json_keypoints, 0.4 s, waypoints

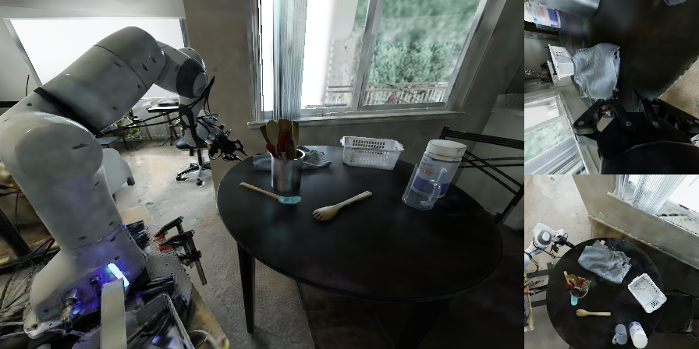R 654 331 47, 61 -48 -63, -50 39 -77, 40. Camera 71 -497 447, 58 67 -46, 74 -67 -3
{"arm": {"points": [581.1, 388.2, 123.4, 668.8, 318.9, 70.4, 638.9, 342.4, 24.2]}}

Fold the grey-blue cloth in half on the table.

{"arm": {"points": [587.6, 391.3, 122.7, 677.9, 323.7, 71.9, 648.0, 345.9, 24.7]}}
